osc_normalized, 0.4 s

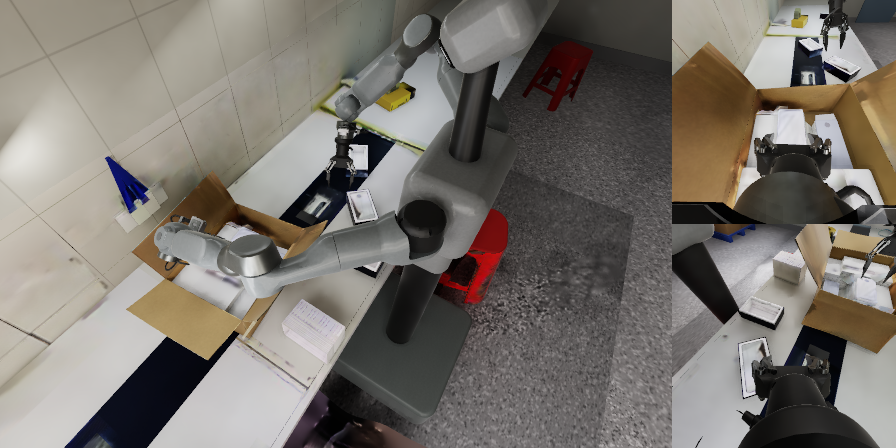R 423 -132 147, -21 48 -85, 88 46 5, 82. L 586 306 150, 6 -60 -80, -99 -10 0, 82. Camera -89 692 1163, 33 -51 -79, -84 -54 0

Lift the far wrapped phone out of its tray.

[-0.426, -0.261, -0.336, 0.009, 0.070, 0.403, -0.85, 0.000, 0.000, 0.000, 0.000, 0.000, 0.000, -0.87]
